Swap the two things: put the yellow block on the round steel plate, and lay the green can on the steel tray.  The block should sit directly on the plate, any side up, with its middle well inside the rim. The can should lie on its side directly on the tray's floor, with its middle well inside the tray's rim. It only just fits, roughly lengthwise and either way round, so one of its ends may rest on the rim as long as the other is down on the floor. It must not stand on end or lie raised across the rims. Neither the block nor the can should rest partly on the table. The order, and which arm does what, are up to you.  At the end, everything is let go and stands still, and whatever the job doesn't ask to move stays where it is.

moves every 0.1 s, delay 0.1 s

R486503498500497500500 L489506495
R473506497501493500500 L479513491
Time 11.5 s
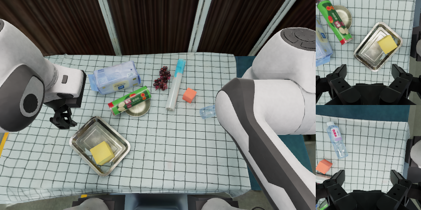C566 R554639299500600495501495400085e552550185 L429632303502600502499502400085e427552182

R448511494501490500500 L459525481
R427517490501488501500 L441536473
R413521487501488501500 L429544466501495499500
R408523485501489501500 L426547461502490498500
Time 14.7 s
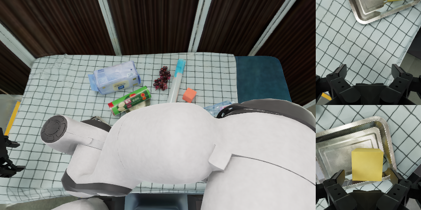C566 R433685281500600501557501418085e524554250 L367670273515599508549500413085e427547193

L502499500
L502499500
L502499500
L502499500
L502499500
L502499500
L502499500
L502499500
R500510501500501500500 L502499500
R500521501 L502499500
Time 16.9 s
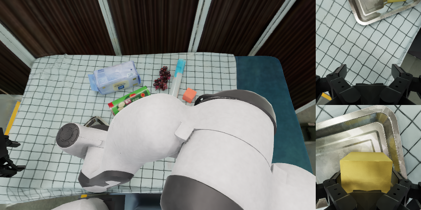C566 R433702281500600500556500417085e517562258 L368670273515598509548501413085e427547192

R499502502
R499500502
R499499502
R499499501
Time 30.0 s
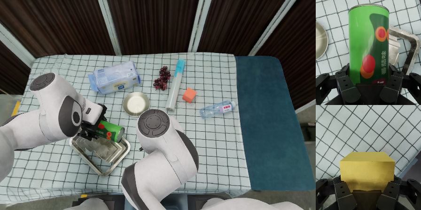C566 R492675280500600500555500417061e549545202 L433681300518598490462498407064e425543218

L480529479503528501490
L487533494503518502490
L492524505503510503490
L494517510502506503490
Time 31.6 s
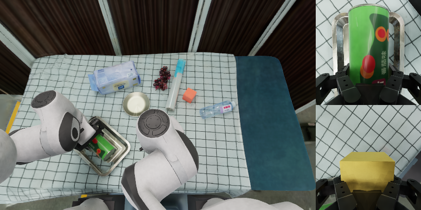C566 R492675280500600500555500417061e549545202 L426692292513598488435499424064e424543223

L501497499
L501497499
L501497499
L501497499
L501497499
L503506498
L504514497
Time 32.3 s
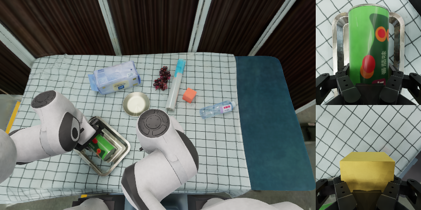C566 R492675280500600500555500417061e549545202 L426692292513598488436499423064e424543224

L504517496
L504522494
L503524495
L502525496
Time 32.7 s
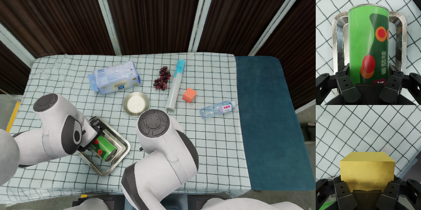C566 R492675280500600500555500417061e549545202 L427694292512599490436500423064e424543225

L501524497499500499490
L500522498
L499521498
L498520498
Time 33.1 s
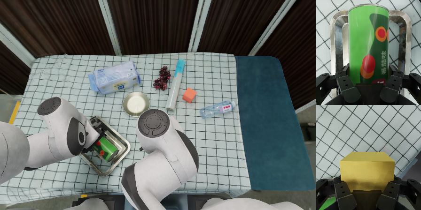C566 R492675280500600500555500417061e549545202 L428698292513599491437501423064e425543230

L498520498
L498518499
L498515499
L498513500
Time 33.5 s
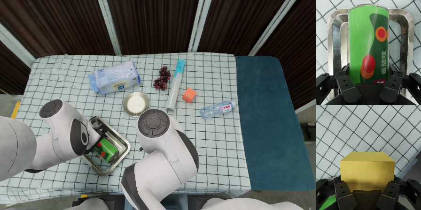C566 R492675280500600500556500417061e549545202 L428700291513599491437501423064e426544233

L498511501
L498510501
L498509501
L498509501
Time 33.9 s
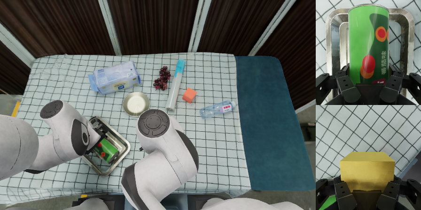C566 R492675280500600500556500417061e549545202 L428701291513599491436501423064e426544235

L498508501
L499505501
L500502501
hold
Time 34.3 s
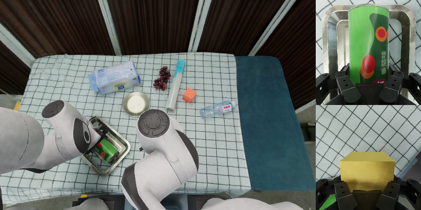C566 R492675280500600500556500417061e549545202 L427704291513599489436500423064e427545239

L501497500
L501497499
L501497499
L501497499
L501497499
L501497499
L501497499
L501497499
L501497499500500499521
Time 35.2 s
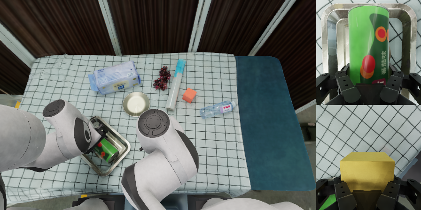C566 R492675280500600500556500417061e549545202 L427704292513599489436500423064e427545240

L501497499500500499521
L501497499500500499521
L501497498500500499515
L501499497
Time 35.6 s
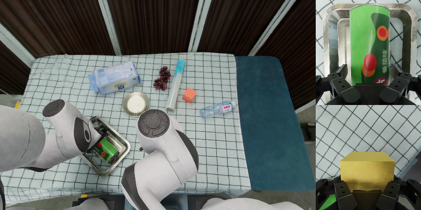C566 R492675280500600500556500417061e549545202 L427703292513599489436500423084e427545239

L500500496
L499501496
L499501497
L499501498
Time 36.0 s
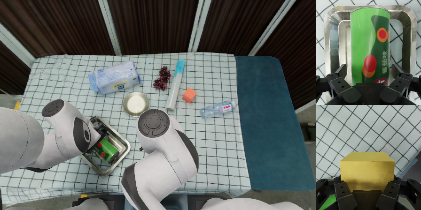C566 R492675280500600500556500417061e549545202 L428703292514598489436500423085e427545238

hold
hold
hold
R496500512 L499488501
R491500525 L499475501
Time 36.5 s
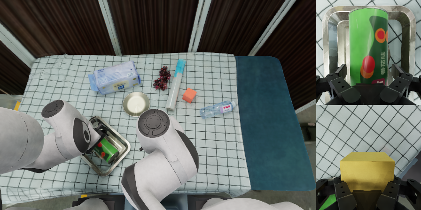C566 R492675280500600500556500417061e549545202 L428703291514598489436500423085e427545237

R482501548 L499451501
R472504565 L498430502
R463509579496501501490 L495419504502498501500
R456515587495501502490 L491415506504498502500
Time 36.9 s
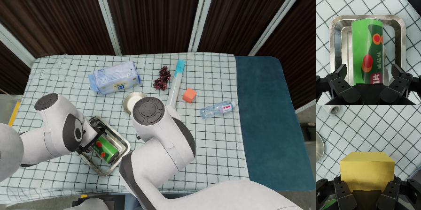C566 R490671292502600505556503417061e546544209 L428692291515598486435499424085e424543224

R453519591494501503490 L485429508504498503500
R452521591493501503490 L480445509503499504500
R453523590493501503490 L482469507501499505500
R456524589494501502490 L486488505499499505500
